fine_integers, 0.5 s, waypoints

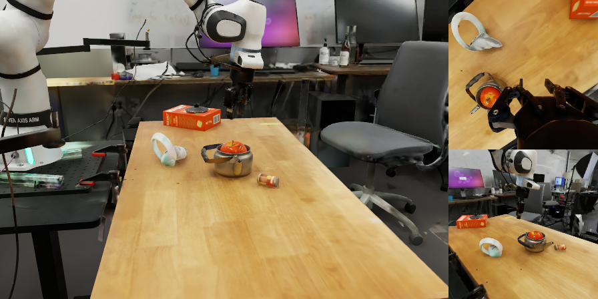R 575 127 131, -15 12 -98, 61 80 0, 58. Camera 399 -1084 435, 11 94 -33, 99 -12 0
57478,12708,13059,-9472,-28094,-937,5806

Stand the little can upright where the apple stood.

62248,-7375,11647,-9157,-26669,-1531,5818
